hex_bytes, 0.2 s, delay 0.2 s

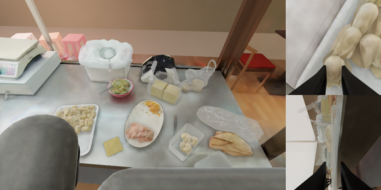R 346 675 160, -41 0 91, 0 100 -1, 21. L -468 652 326, -25 91 34, 81 1 59, 20. Base. Camera 681, 0 71 71, 100 0 0

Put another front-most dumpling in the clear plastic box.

800800800800800800C2186283E7597EE80E823CAE800800800
